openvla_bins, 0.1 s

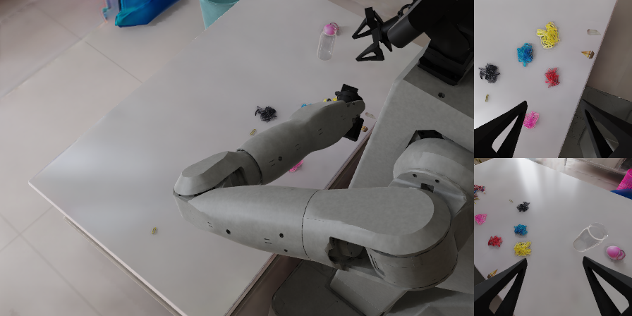R 373 -342 1453, -75 34 57, 1 -85 52, 89. L 276 -86 1352, 4 18 98, 93 34 -10, 89. Camera 1209, 0 -52 -85

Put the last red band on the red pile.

128 128 128 128 128 128 254 127 126 130 129 127 127 254
